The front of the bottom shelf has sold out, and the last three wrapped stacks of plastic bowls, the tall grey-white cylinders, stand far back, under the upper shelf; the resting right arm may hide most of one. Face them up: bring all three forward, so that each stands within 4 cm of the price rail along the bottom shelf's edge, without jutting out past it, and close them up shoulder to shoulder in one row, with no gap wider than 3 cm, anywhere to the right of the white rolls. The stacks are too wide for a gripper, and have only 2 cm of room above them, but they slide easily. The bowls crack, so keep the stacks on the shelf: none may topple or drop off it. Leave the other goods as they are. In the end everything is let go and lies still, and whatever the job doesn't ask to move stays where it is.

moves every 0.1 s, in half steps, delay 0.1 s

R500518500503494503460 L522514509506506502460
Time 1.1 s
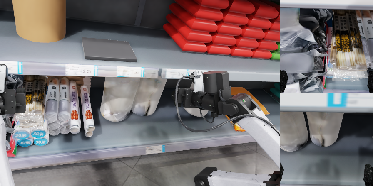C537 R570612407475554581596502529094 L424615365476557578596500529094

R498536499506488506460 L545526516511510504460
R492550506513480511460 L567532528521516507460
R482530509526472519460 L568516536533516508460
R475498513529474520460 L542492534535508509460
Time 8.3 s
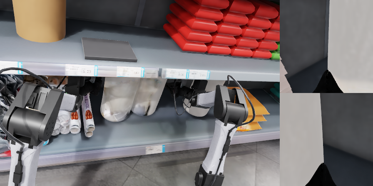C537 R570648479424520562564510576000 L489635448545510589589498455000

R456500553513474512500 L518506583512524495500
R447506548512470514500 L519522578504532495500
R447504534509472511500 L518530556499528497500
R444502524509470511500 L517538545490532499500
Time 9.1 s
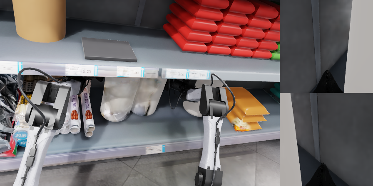C537 R559650493410506544544503590000 L497631468569503573573502431000

R452512491501478504500 L528552511482522503500
R462506475499474504500 L530550493485526501500
R469504459499468504500 L533546475485530501500
R473506452497474503500 L525542474485524500500
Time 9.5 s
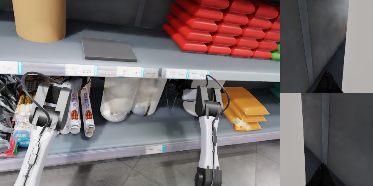C537 R553651491406503534534501594000 L501632468577505564564500423000

R471508451495482503500 L516538484487516500500
R470512444493488502500 L508536488489508501500
R469510433491492501500 L504536487489506501500
R474490423495494503500 L503536470491504501500
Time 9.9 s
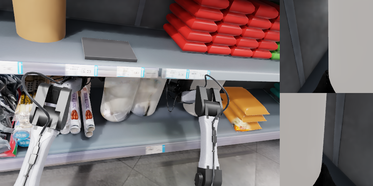C537 R552656485404504529529504595000 L502633466580506559559500420000

R479464416501492503500 L505536451489502501500
R482454417506492502500 L505520439494502500500
R489454421508494502500 L509476433
R490458419508494502500 L516448431513504498500
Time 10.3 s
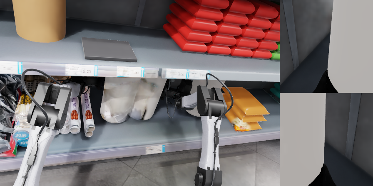C537 R551656475404505529529506596000 L501644460580513559560492421000

R491462417506494502500 L518446430513504498500
R491464415505494504500 L521450429513504498500
R492466413503492503500 L524454426513504498500
R492468412503492503500 L526458424511506497500
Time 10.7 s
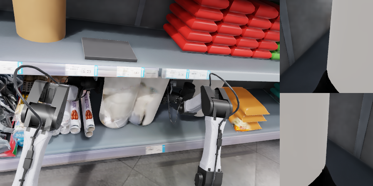C537 R552655464405504529530505595000 L500642451579512560561493421000

R493468416504492501500 L530460426511506497500
R492470432504492501500 L531462443511506499500
R492470441504492501500 L532464447509506499500
R491474443506492502500 L530466451509506499500
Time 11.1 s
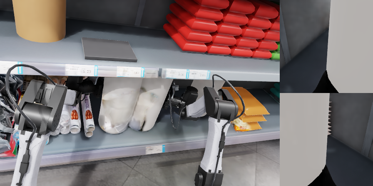C537 R553654456405504530530505595000 L501641444579511560561494421000

R492478445503492503500 L528470452509506499500
R492478447503492503500 L530470453509506499500
R492478451501492503500 L529472457507506498500
R492478453499492502500 L528472459507506498500
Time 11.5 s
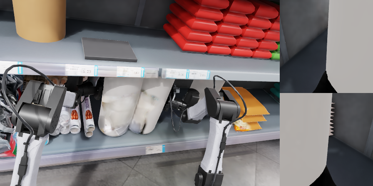C537 R553654452405503530530503595000 L501640440579511560561494421000

R491478457499492502500 L529474461507506498500
R492480458499490502500 L527476462507506498500
R491480455499490502500 L527476460505506497500
R493482456499492502500 L527476460504506499500
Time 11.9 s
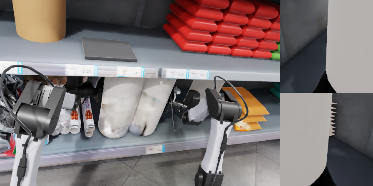C537 R554653449405503530530503595000 L501640438579510560561495421000

R492482460499490502500 L528476465504506499500
R490482465499490502500 L526478471504506499500
R491482470499490502500 L525480474504506499500
R491482470499490502500 L525480474504506499500
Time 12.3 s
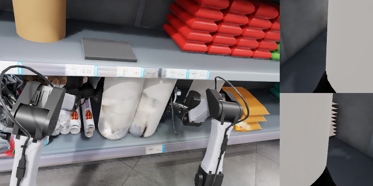C537 R554653448405503530530503595000 L502640436579510560561495421000

R491482470499490502500 L525480474504506499500
R491482470499492502500 L525480474504506499500
R491484474499492502500 L524480478505506497500
R492486481502492501500 L517482485505506497500
R491494489 L509490492
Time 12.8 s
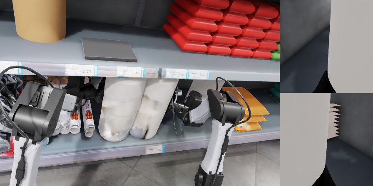C537 R554650445404502528528503596000 L505638434580509559560497420000

R494502494 L503496497
R495504496 L501498498
R495504496
R497504497
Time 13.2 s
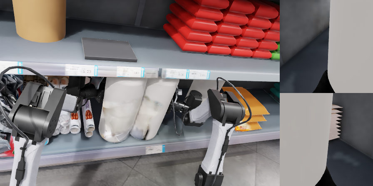C537 R553650445404502527527502596000 L505637434580508559559498419000

R497504497
R498504499
R498504499
R498504499
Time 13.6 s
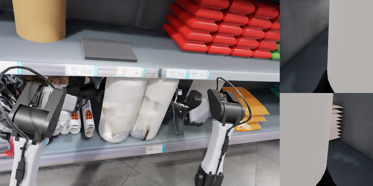C537 R553650445404502527527502596000 L505637433581508558559497419000

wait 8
R509504511 L486504510
R517504524 L475506519497498501500
R541504528496502499500 L457506518494490505500
R566502531497508497500 L438508516492480506500
R592500535499514497500 L427512504489472509500
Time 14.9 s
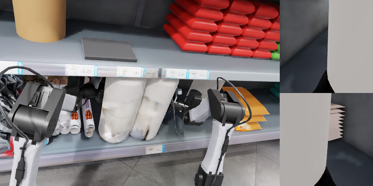C537 R554650444403503523523505597000 L504637433581508558558496419000

R611494541499522497500 L415512496488464511500
R598486542503524497500 L416512499490462512500
R598478542508526496500 L418520493489458513500
R600474542509526497500 L423532480485456514500
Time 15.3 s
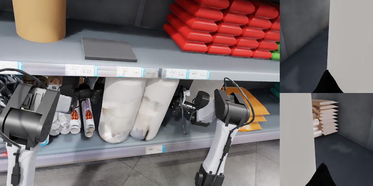C537 R566651446404504528528508596000 L498636429576512564565495424000

R610476543509528497500 L424540469483454515500
R620474546509532497500 L429536459482456517500
R618472544510532495500 L434536452482458517500
R617468541510530495500 L440542443482460517500
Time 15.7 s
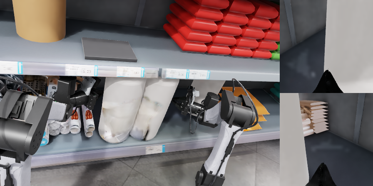C537 R579650449407504537537508593000 L492639419566520573575493434000

R619468540510530495500 L440544439479460519500
R622472539508532494500 L441546435477462518500
R621476534506532494500 L443542434477464518500
R622474532506532494500 L441536435477464518540
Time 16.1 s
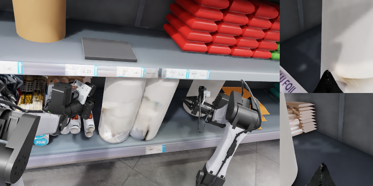C537 R594647452411505546546506588000 L488641406556528578583492444000

R622472531508532494500 L440530437478464516540
R623474529508532494500 L440528437478466516540
R624476527506532494500 L438528436478466516540
R626476527506532494500 L438530436476464516540
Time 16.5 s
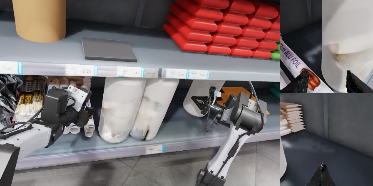C537 R608645454417505555556505583000 L483639395546533582588495453064

R626478525504532493500 L437532434476464516529
R628482526502534494500 L436524436479464514513
R630488527500536494500 L435516440479464512505
R632492527498536493500 L436510444482464511500
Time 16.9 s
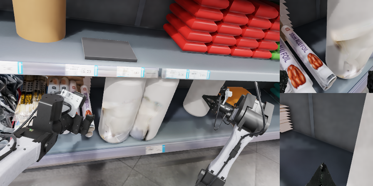C537 R622640455423505564564502577000 L478635384537535586592496462093

R605500525497530495500 L447520462482470511500
R607508532495532494500 L453504470489474509500
R609518539493534496500 L455488475496476507500
R620518545493538496500 L457468476503478505500
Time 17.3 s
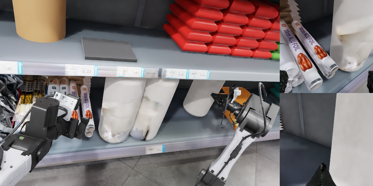C537 R631637458427505569569499573000 L475634378531538587595497468093

R619520542491538495500 L460458481507480504500
R605518540494534494500 L466472494503482505500
R594516540495530494500 L468486502498482506500
R587516538496528492500 L471496505496484507500
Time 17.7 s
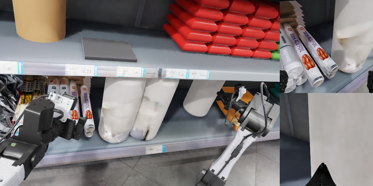C537 R639635462433507574574498568000 L474629375529533590595497470093

R583518535495526494500 L471496505496484507500
R580518532495526494500 L472494508498484506500
R577520529497526495500 L472492508498484506500
R578522527497526495500 L477492507499486504500
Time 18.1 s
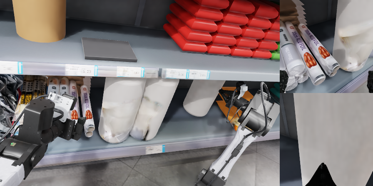C537 R641634465434507575575497566000 L472629375527534590596498472093

R578522527497526495500 L483498507499490504500
R579516527498526493500 L488504505497494503500
R574516524497524495500 L493506502
R572518519497524497500
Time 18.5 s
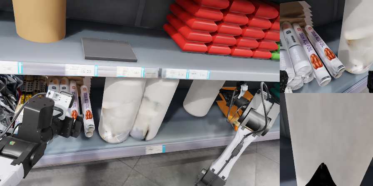C537 R643633467435507576576495565000 L470628375522535591597500476093

R569524516497522497500
R567526515497522497500
R567526515497522497500
R567524515497522497500
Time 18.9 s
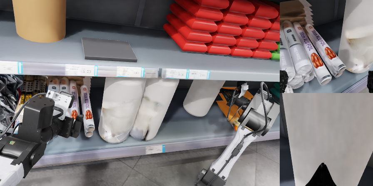C537 R644634467436508577577495564000 L470628375522535591597500476093

R557520512497520497500
R535512509499514497500
R515500507501506498500
R503496505
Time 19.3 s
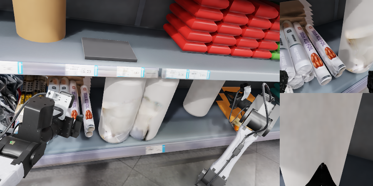C537 R652637468443510582582496557000 L470628375522535591597500476093

R499496504
hold
hold
hold
R515500526500508494500
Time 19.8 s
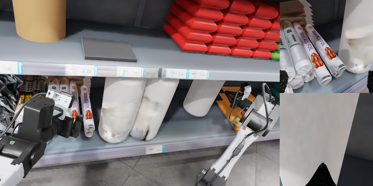C537 R652637469444510582582496557000 L470628375522535591597500476093

R532502550498514487500
R539506556497518484500
R525520567488518492500
R510536573480516502500
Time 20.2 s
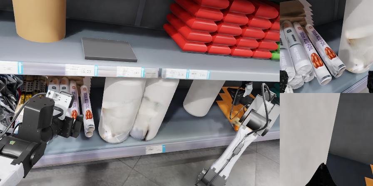C537 R658635476451512586586488550000 L470628375522535591597500476093

R505540575477514507500
R490538577475508513500
R480532576475502519500
R471522566476496522500
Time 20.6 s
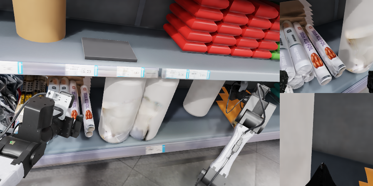C537 R659638490454516587587492548000 L470628375522535591597500476093

R462522555478490524500
R459524535477486526500
R461524523477482526500
R461522511477480526500
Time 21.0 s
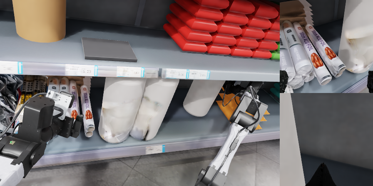C537 R655638499449517584586501552000 L470628375522535591597500476093

R457518503478476524500
R460514500483478520500
R462508501488478517500
R454504485492474518500
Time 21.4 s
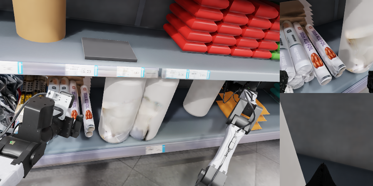C537 R653638502443517580582507557000 L470628375522535591597500476093

R448498471494466519500
R437500467498466518500
R430500469504466514500
R417504470512464510500
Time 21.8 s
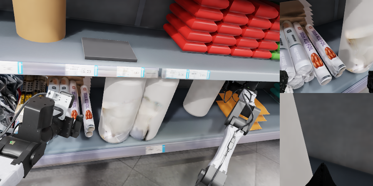C537 R648641500433514573575514565000 L470628375522535591597500476093

R405472468525460506500
R397438461534456500500
R385418453534450498500
R380430443526448498500
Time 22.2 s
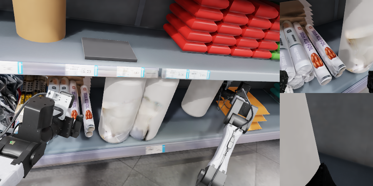C537 R638648498425508565566514574000 L470628375522535591597500476093

R380452435518450497500
R410460440511460497500
R421480433503468499500
R425498426492472499500
